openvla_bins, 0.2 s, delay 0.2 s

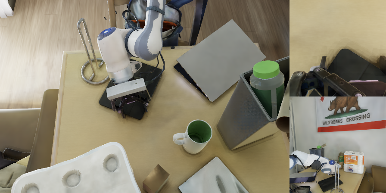R -37 71 1042, 26 83 49, -96 27 5, 88. Camera 974, 0 -46 -89

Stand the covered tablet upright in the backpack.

130 125 129 132 126 127 255
